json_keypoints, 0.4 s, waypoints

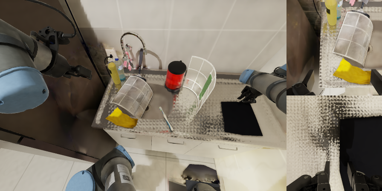R 592 -591 27, 2 17 -98, -99 12 0, 30. L 378 325 411, 47 0 -88, 0 -100 0, 88. Camera 77 5 745, 56 11 -82, 12 -99 -5
{"right": {"points": [589.6, -611.9, 144.8, 616.9, -594.3, 26.5, 566.8, -588.3, 26.6]}, "left": {"points": [322.1, 325.1, 516.7, 378.1, 271.5, 410.4, 378.3, 379.1, 410.8]}}

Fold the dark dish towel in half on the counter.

{"right": {"points": [590.5, -612.6, 137.6, 617.9, -595.1, 19.3, 567.9, -589.0, 19.4]}}
